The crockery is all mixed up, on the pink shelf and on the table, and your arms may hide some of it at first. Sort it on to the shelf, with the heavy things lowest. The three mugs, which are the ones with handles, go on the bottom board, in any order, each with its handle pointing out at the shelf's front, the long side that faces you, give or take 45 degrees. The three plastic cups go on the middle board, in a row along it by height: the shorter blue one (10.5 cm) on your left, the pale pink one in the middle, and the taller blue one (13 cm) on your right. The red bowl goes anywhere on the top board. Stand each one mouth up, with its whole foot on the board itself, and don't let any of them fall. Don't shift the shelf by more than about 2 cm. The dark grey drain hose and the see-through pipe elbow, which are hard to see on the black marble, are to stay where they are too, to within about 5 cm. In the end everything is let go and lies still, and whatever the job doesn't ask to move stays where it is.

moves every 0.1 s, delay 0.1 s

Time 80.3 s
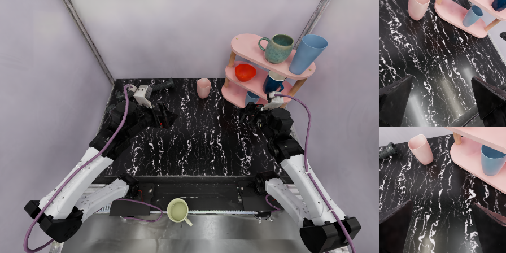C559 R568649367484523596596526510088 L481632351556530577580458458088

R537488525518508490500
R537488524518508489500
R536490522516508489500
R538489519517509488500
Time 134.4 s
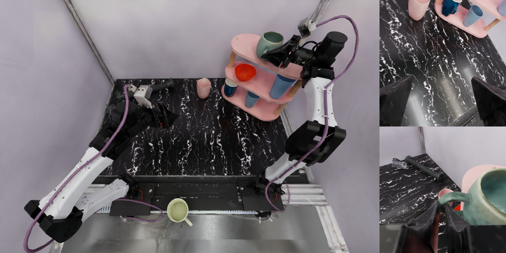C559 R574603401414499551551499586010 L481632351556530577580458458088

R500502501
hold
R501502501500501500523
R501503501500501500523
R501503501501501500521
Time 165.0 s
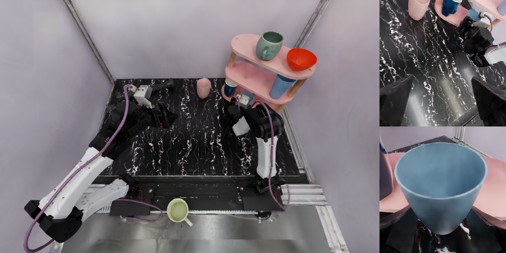C559 R582691407559502581581497441068 L481632351556530577581458458088

R472483481504503502490
R476483483504503502490
R477473490503504502490
R475466497502503501490
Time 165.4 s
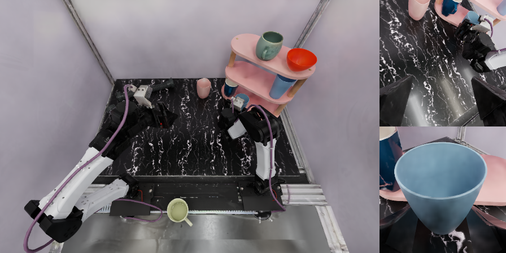C559 R573688402559500581581500441068 L481632351556530577581458458088

R473451509
R470438519
R469432523
R469433522497501498490
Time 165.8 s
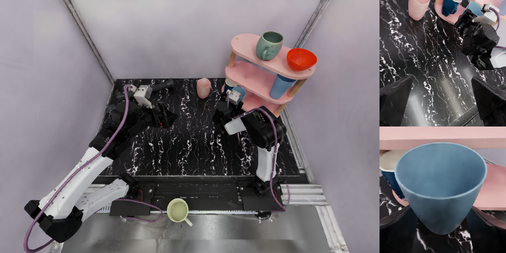C559 R565673406561498580580504440068 L481632351556530577581458458088

R471440516495501497490
R473446512494501496490
R477456505494501496490
R481461501494501496490
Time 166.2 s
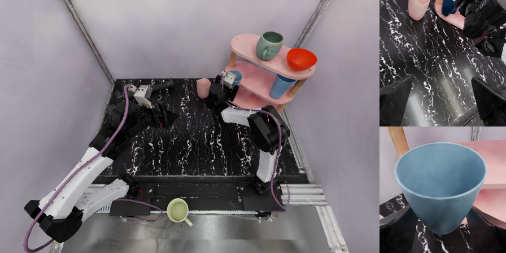C559 R556654413561498579579506439068 L481632351556530577581458458088

R492472502495501497490
R500480504496501497490
R503486503497501498490
R505489505
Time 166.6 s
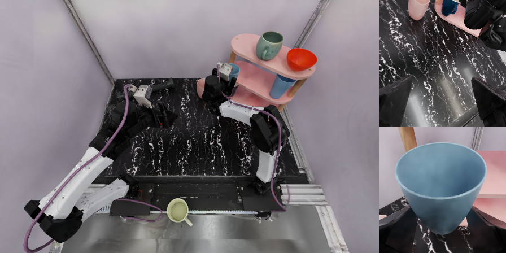C559 R553648415561499579579502439068 L481632351556530577581458458088

R506490506
R507490508
R507491509
R505491510
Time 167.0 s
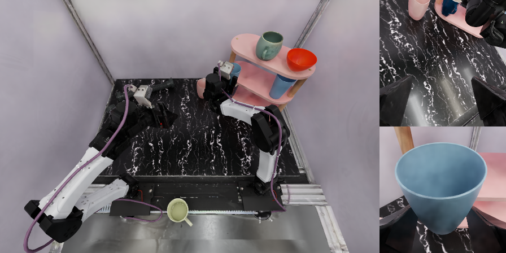C559 R555647416562500578578500438068 L481632351556530577581458458088

R505492510
R503494509
R501496507
R499497505
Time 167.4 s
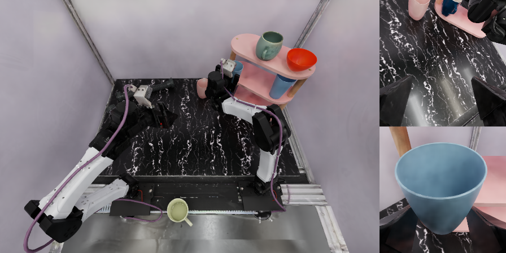C559 R557646417562500578578501438068 L481632351556530577581458458088

R497497505
R497497504
R498498504
R499501503
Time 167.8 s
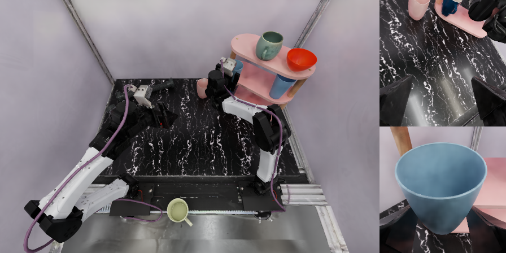C559 R557645418562499579579501438068 L481632351556530577581458458088

R499504502
R500505501
R500503501
hold
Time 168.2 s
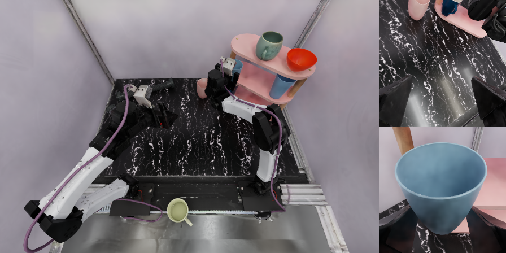C559 R556645419561500579579501439068 L481632351556530577581458458088

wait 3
R504500504
R507499508
R510499511
R511500513
